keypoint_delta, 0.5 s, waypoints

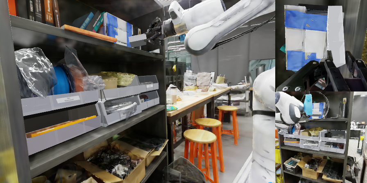R 54 -203 713, -77 9 63, 9 100 -3, 28. Camera 624, -1 11 99, 100 5 0

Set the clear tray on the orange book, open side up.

R372506331513518513506463514
